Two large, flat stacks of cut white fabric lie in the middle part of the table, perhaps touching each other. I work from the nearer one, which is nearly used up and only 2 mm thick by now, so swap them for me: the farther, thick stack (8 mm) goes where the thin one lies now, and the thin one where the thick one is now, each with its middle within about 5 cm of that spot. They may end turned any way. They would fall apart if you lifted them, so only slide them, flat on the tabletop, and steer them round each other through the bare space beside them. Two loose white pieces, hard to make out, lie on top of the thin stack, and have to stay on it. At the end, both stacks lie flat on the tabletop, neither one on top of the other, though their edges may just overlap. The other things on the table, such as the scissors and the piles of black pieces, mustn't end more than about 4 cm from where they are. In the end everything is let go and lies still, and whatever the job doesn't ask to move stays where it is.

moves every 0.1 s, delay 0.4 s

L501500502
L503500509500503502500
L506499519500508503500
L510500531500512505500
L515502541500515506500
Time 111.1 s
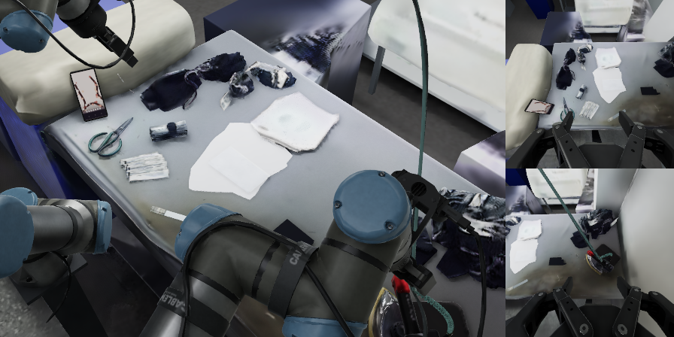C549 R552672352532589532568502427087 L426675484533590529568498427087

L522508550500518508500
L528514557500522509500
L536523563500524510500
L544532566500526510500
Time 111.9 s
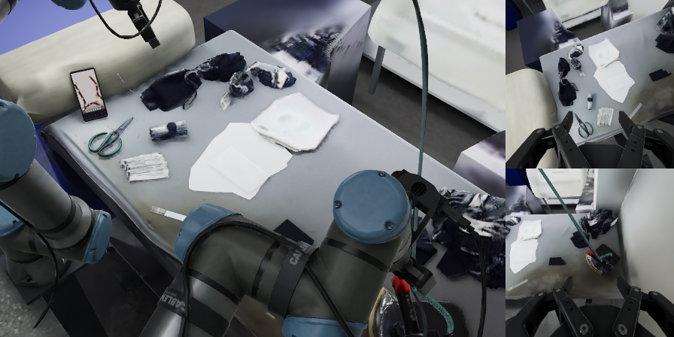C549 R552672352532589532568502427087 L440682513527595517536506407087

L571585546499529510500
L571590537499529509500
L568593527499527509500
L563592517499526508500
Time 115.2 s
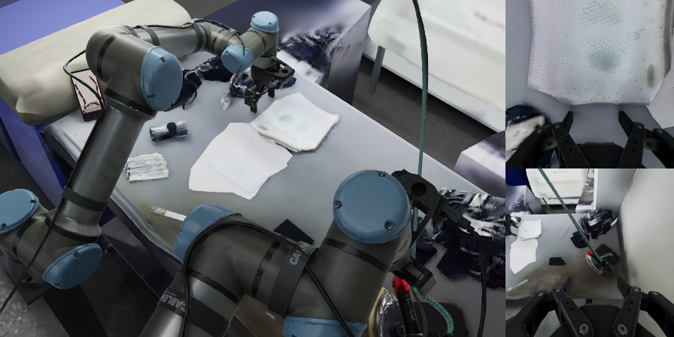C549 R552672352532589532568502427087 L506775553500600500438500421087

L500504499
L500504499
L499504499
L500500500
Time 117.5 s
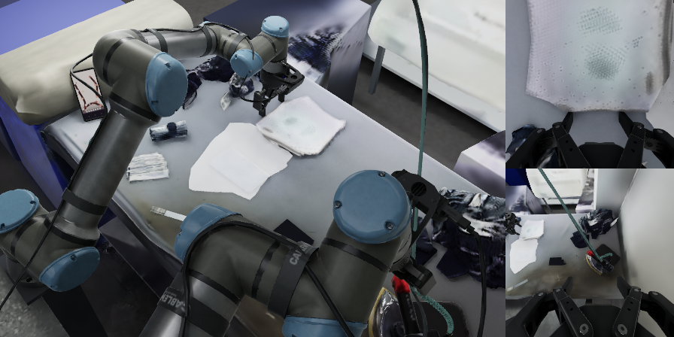C549 R552672352532589532568502427087 L514775548500600501432500427087

L514501489500505500500
L514501489499505500500
L514501489499505500500
L515501489500506500500
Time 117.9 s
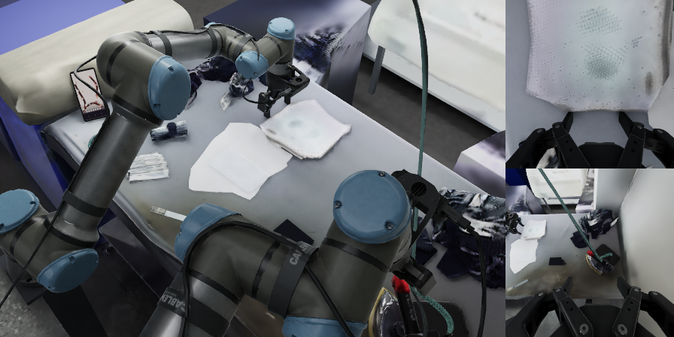C549 R552672352532589532568502427087 L518775545500600501428501431087

L514501488500505500500
L513501490500505500500
L512501490500504500500
L513502488500505500500
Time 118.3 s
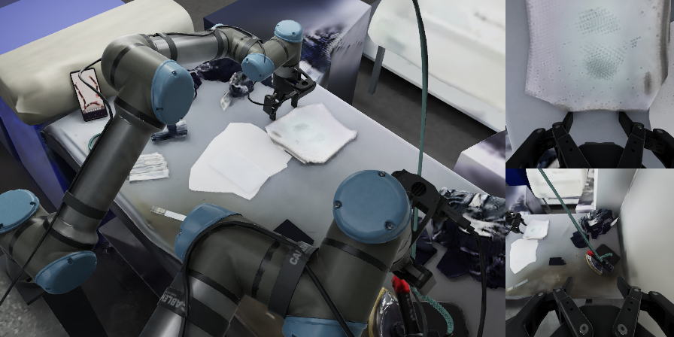C549 R552672352532589532568502427087 L523775542500600500424500436087

L513501487500505500500
L513501487500505500500
L512501487499505500500
L513501487499505500500
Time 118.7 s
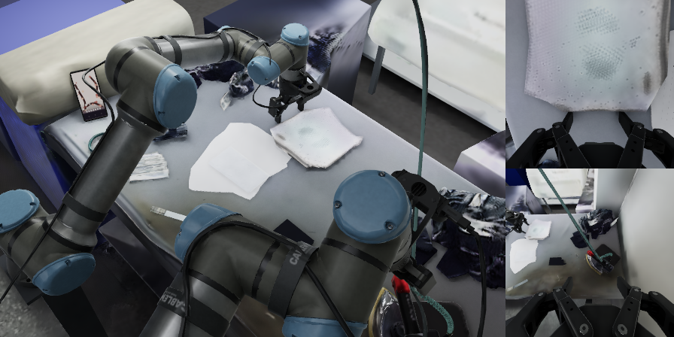C549 R552672352532589532568502427087 L527775539500600501420501440087

L513501487500505500500
L513501487500505500500
L509501491500503500500
L508502490499503501500
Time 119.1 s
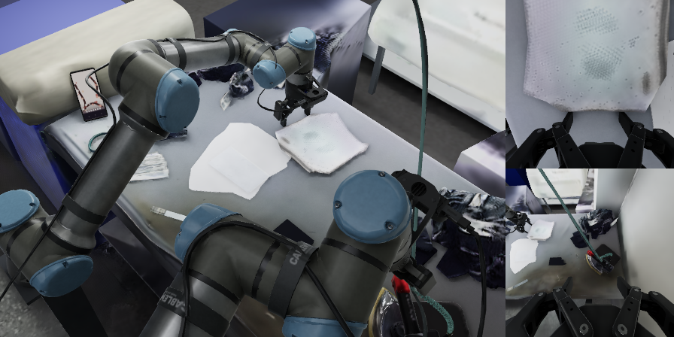C549 R552672352532589532568502427087 L532775534500600501416501445087

L509501488500504500500
L511501485500505500500
L510501486500504500500
L511499486500504500500
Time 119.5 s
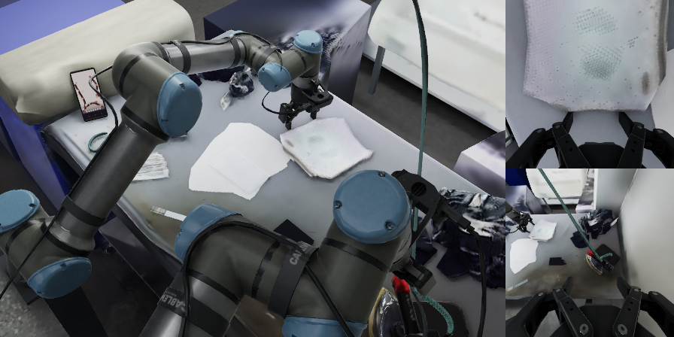C549 R552672352532589532568502427087 L535775531501600500414501450087

L511500486500504500500
L511501485500505500500
L511501486500505500500
L508501490500503500500
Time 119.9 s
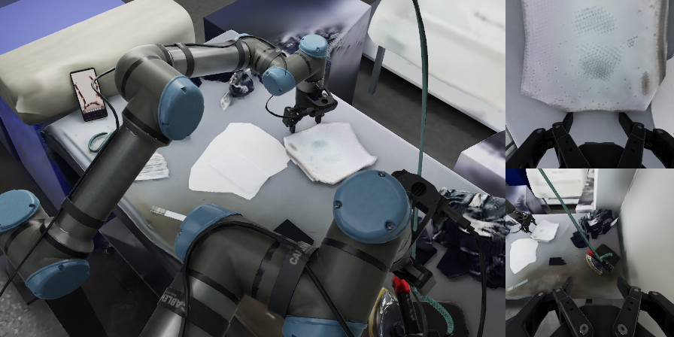C549 R552672352532589532568502427087 L539775526500600500411501454087

L507501489500503500500
L507501487499503500500
L509501484500504500500
L509501484500504500500
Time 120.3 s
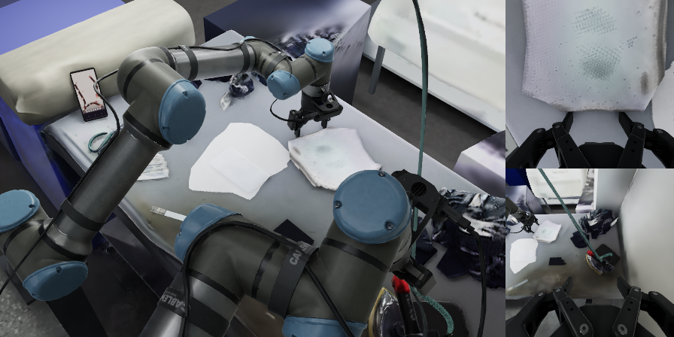C549 R552672352532589532568502427087 L542775522501600501409501459087

L509500484500504500500
L509500485500504501500
L509500484499504501500
L510500485500504500500
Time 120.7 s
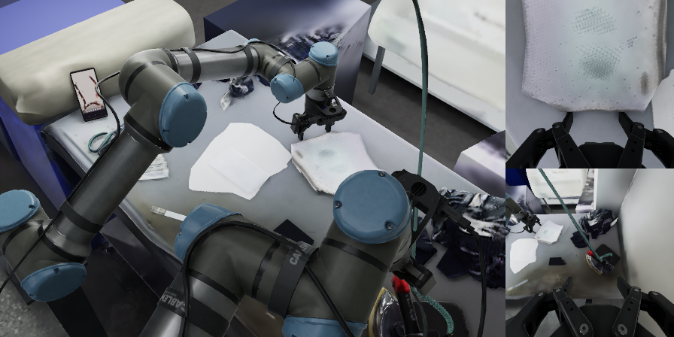C549 R552672352532589532568502427087 L545776518501600501407501463087

L506501489
L506501488500502500500
L505500486500503500500
L507500483500504500500
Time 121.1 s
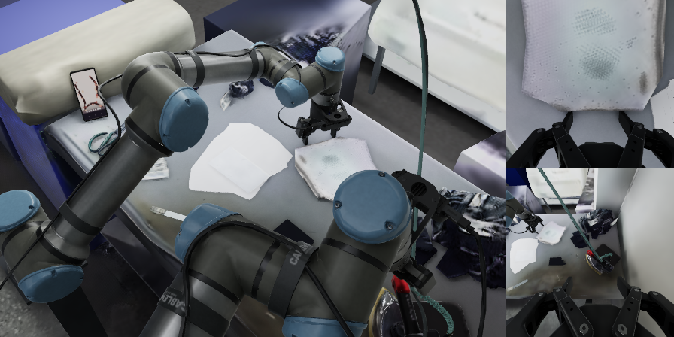C549 R552672352532589532568502427087 L548775513500600501406500467087

L507499484500504500500
L508498484500503500500
L508498483500503500500
L508498483500503500500
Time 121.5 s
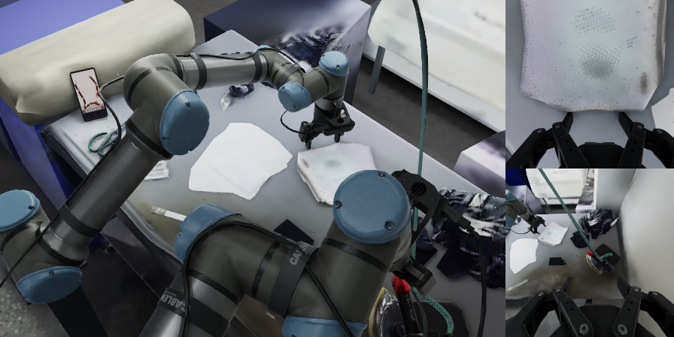C549 R552672352532589532568502427087 L550776508500600500404500471087

L507499483500503500500
L505499489
L502484496
L500468502
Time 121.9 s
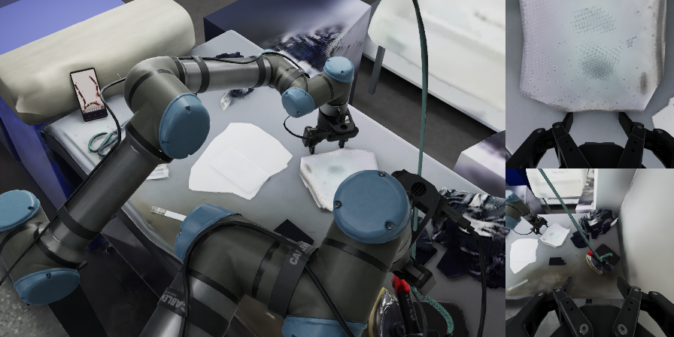C549 R552672352532589532568502427087 L553776504500600500403500474087

L500454502500501500460
L500451502500501499460
L500468500500500499460
L500485500500500499460
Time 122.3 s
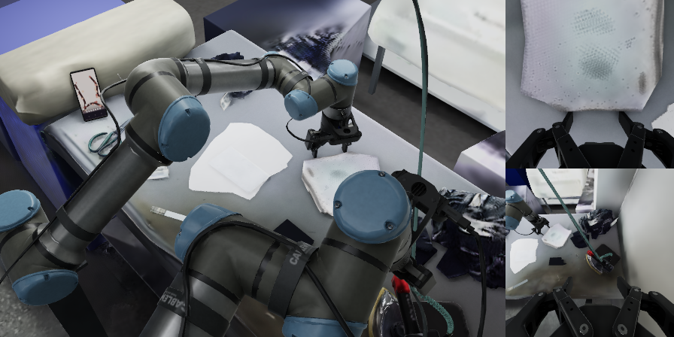C549 R552672352532589532568502427087 L554775500500600500403500476087

L500498500500500500460
L500499500500500500460
L500499500500500500464
L500499500500500500479
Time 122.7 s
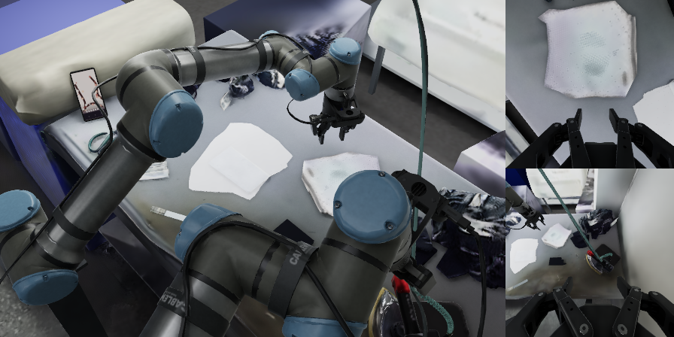C549 R552672352532589532568502427087 L554760500500600500403500477052

L500499500500500500492
hold
hold
hold
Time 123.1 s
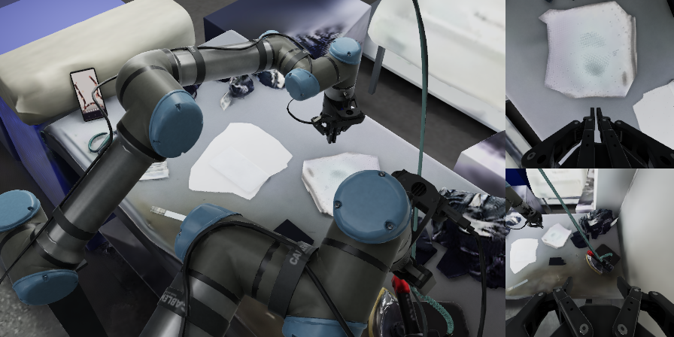C549 R552672352532589532568502427087 L554760500500600500403500477004

hold
L498499500500497500500
L495500500500494500500
L491500500500490500500
L488501500500487500500
L486501501499484500500
L483501500499481500500
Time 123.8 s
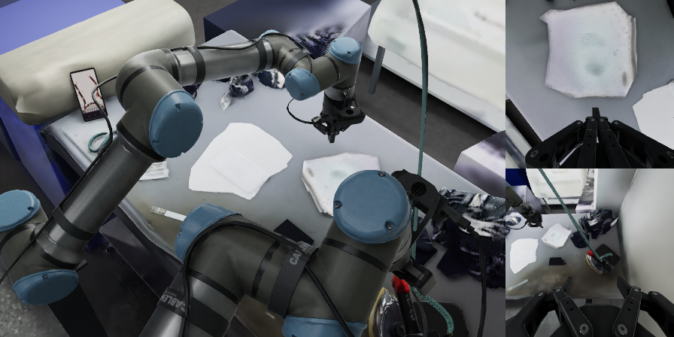C549 R552672352532589532568502427087 L554759500500600500403500476000

L481502500499479500500
L478501499500476500500
L476502499500474500500
L474502498499472500500
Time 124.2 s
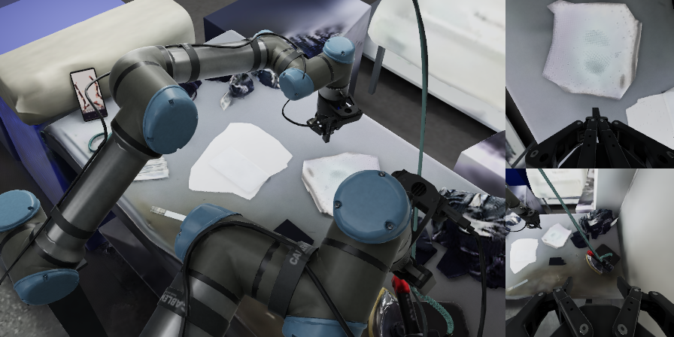C549 R552672352532589532568502427087 L550759500500600500408501462000

L472502497499471500500
L471503496499470500500
L469503495500469500500
L468504494500468500500
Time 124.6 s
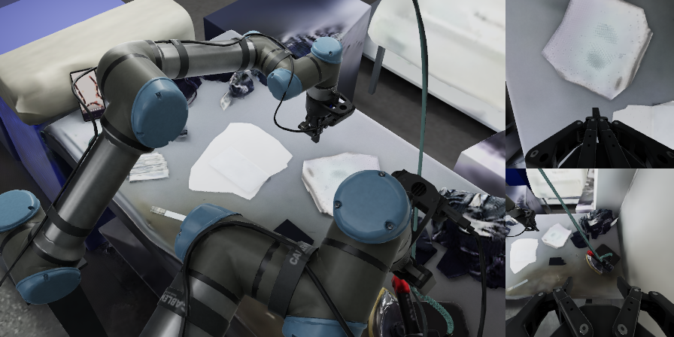C549 R552672352532589532568502427087 L542760500501600500426500433000

L466503493500468500500
L466504492499467500500
L465504491499467500500
L466505490499467500500
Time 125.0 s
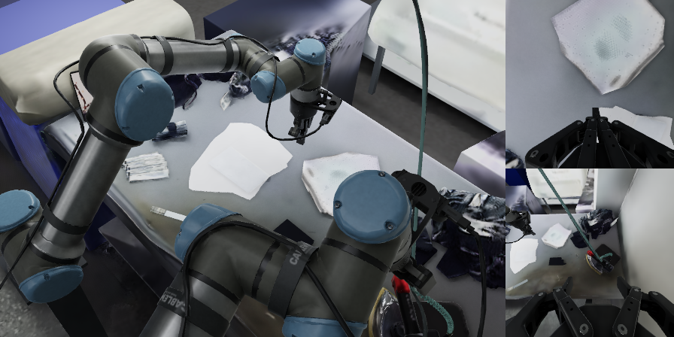C549 R552672352532589532568502427087 L531760499501600499457500410000

L465505489500468501500
L466506489500468501500
L466506488500469501500
L467506488500470500500
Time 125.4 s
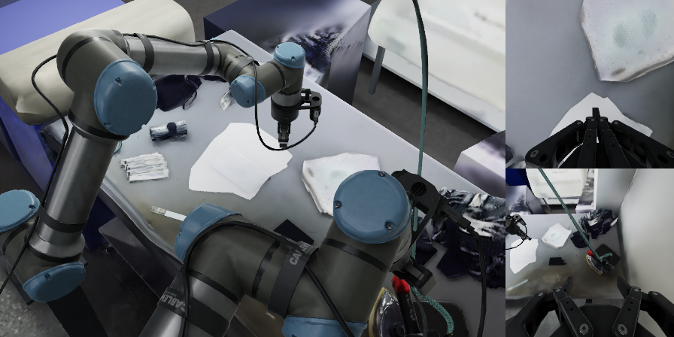C549 R552672352532589532568502427087 L518762496501600499498499400000

L468506487500471500500
L470506487500473500500
L472505487500475501500
L474505487500477501500
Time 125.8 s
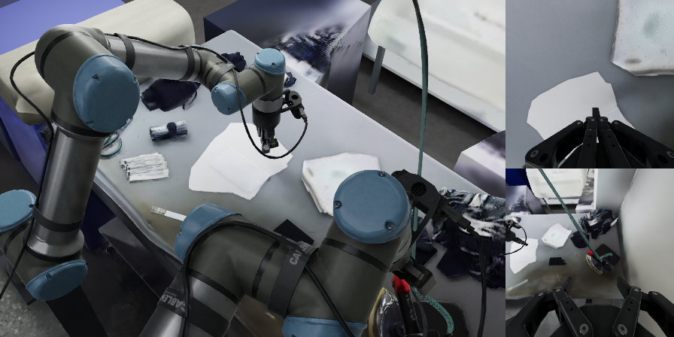C549 R552672352532589532568502427087 L507763493501600499533499406000

L477505488500479500500
L479505490500482500500
L483504491500485500500
L486504492500488501500
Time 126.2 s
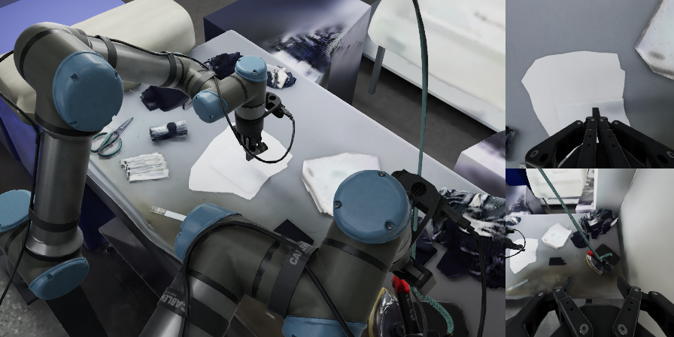C549 R552672352532589532568502427087 L495765487500600500566500425000

L490503494500491500500
L493502497500495500500
L497501498
L499501499
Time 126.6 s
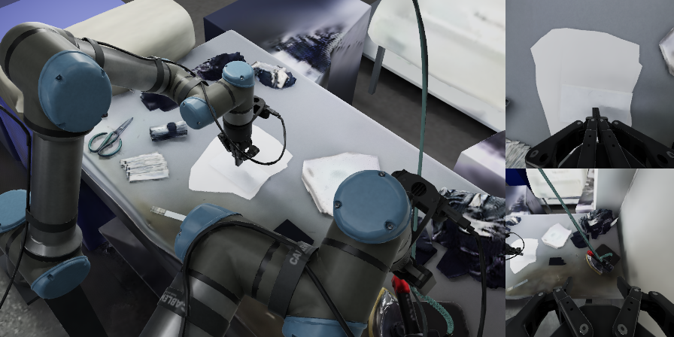C549 R552672352532589532568502427087 L489766484500600500580500441000

hold
L499502499
L499502499
hold
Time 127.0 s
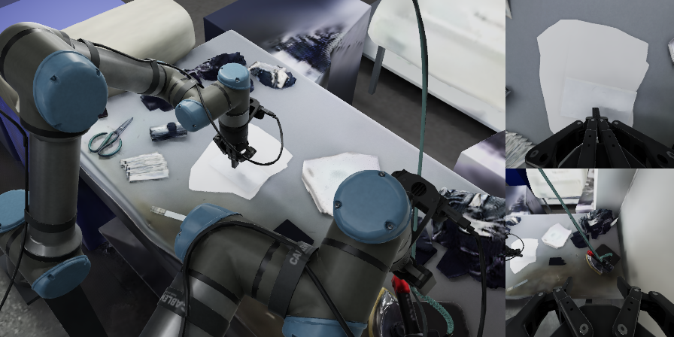C549 R552672352532589532568502427087 L486767483500600500585500447000

hold
hold
L501504500
L503511500499498500500
L504513499
L503509499
L502502500
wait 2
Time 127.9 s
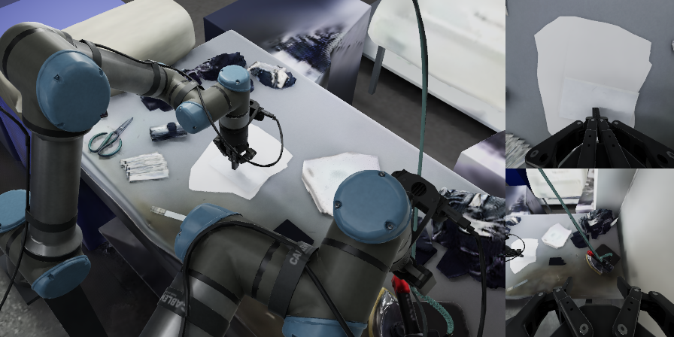C549 R552672352532589532568502427087 L486768483500600500585500448000

hold
L501501500
hold
L500501500
L500501500
L500502500
L500502500
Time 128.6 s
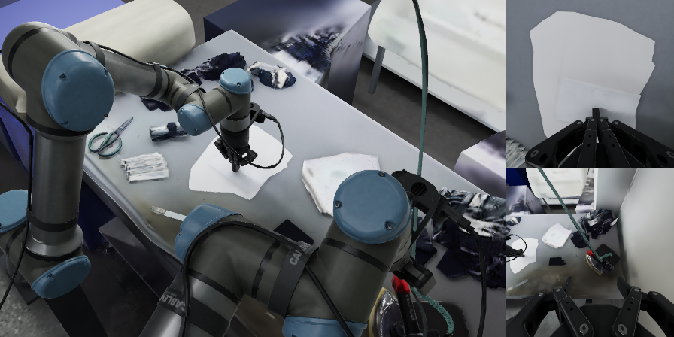C549 R552672352532589532568502427087 L487771483500600499586500449000

L500502499
L499502499
L499503499
L499503500
L500503500
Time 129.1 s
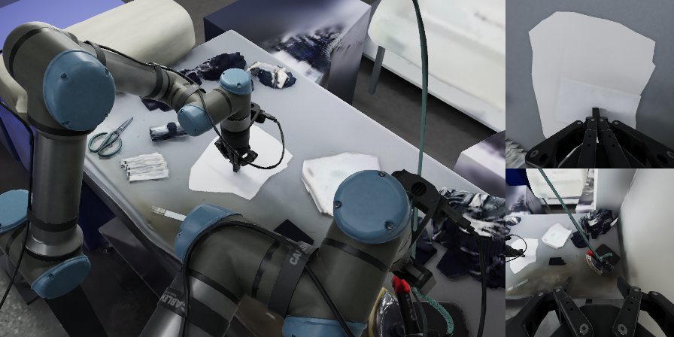C549 R552672352532589532568502427087 L487771483500600500586499449000

L499502500
L500500500
hold
hold
hold
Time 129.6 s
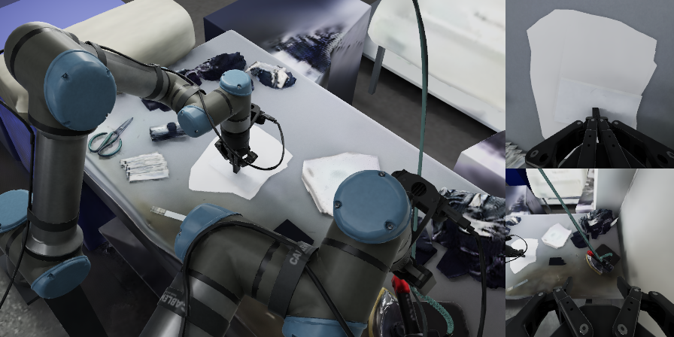C549 R552672352532589532568502427087 L487772483500600499586500449000

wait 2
L504499505500501500500
L508499509500503500500
L511500513500504500500
L510501513500504500500
L510501513500504500500
L510501513500504500500
L510501513500504500500
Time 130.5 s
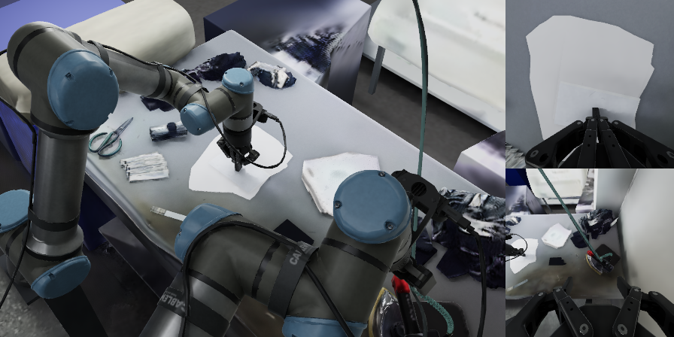C549 R552672352532589532568502427087 L489772484500600499585499447000

L508501511
L508501511500503500500
L509501511500503500500
L510501513500504500500
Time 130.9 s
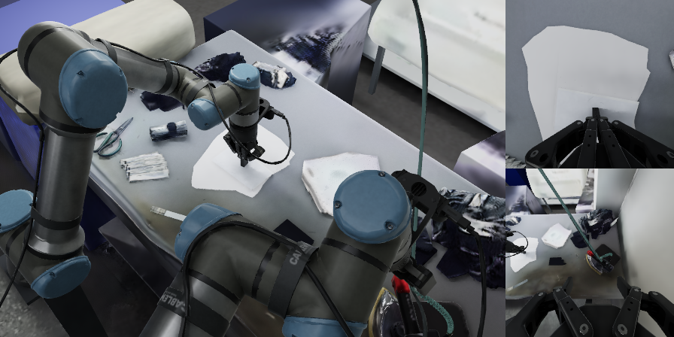C549 R552672352532589532568502427087 L493772489500600499582499443000

L510501513500504500500
L510501513500504500500
L511501513500504500500
L511501513500504500500
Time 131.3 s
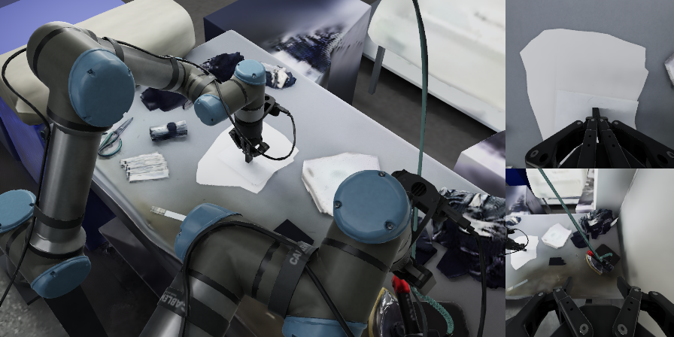C549 R552672352532589532568502427087 L496772493501600499579499439000

L508501510500503501500
L508501510500503501500
L509501511500503500500
L511501512500504500500
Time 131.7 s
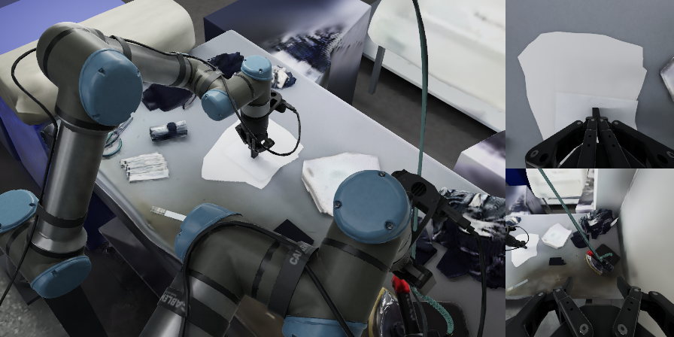C549 R552672352532589532568502427087 L500772497501600499576499435000

L511501511500504500500
L511501512500504500500
L511502512500504500500
L511502512500504500500
